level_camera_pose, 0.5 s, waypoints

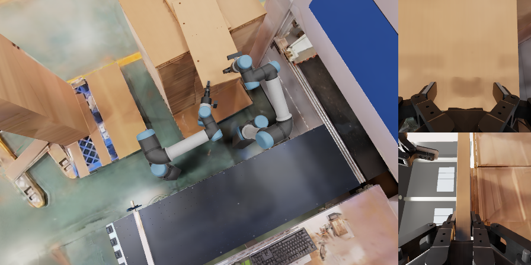R 65 1439 645, 13 1 99, 0 100 -1, 18. L 221 1381 723, -11 94 32, 94 0 34, 85. Camera 1941, 0 98 20, 100 0 0
R516860411513501599500600499018 L555845431489594532594500534085

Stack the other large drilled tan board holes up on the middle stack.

R515860420513500599500600500000
